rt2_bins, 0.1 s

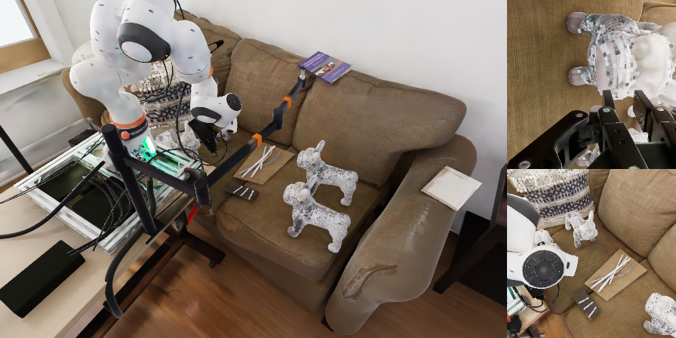R 235 -119 255, 3 61 -79, 9 79 61, 25. Camera -531 -898 1138, 59 38 -71, 55 -84 0

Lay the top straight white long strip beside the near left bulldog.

0 128 129 128 128 128 128 186
